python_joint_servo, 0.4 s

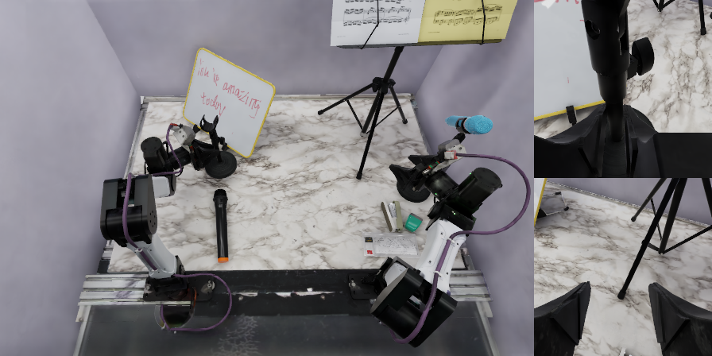R joints -41 52 34 5 -68 -12, 285 -342 242, 88 47 -7, 47 -88 0, 59. L joints 7 100 41 54 64 0, 404 206 148, 55 -84 -4, -83 -55 8, 16. Camera -165 35 949, 50 0 -87, -1 -100 -1
right.servo_j([-0.710, 0.901, 0.594, 0.093, -1.185, -0.204])
right.gripper.move(0.059)
left.servo_j([0.127, 1.744, 0.716, 0.950, 1.121, -0.007])
left.gripper.move(0.016)

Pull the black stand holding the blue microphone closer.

right.servo_j([-0.905, 0.920, 0.528, 0.277, -1.214, -0.118])
right.gripper.move(0.060)
left.servo_j([0.259, 1.713, 0.713, 1.089, 1.074, -0.002])
left.gripper.move(0.000)
